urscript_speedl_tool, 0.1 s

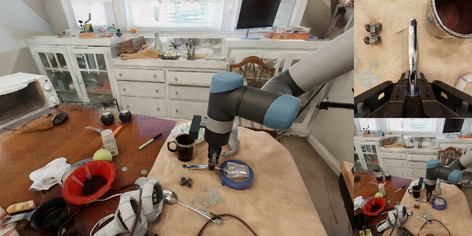R 115 412 377, -2 100 0, 23 0 97, 10. Camera 451, 0 52 85, 100 1 0

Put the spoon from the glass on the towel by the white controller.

speedl(in_tool([0.049, -0.006, -0.035, -0.02, 0.28, -0.06]), a=5)
rq_move(255)
